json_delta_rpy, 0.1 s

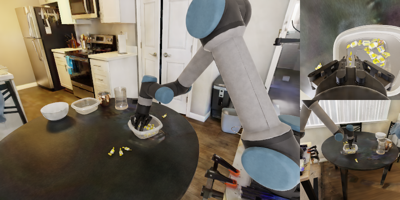R 618 -8 31, 12 23 -97, -44 -86 -26, 23. Camera 129 582 551, 52 -75 -41, -82 -57 -1

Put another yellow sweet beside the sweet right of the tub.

{"arm": {"position": {"x": -1.1, "y": -3.3, "z": -0.3}, "rotation": {"roll": -0.8, "pitch": 0.3, "yaw": 0.0}}}
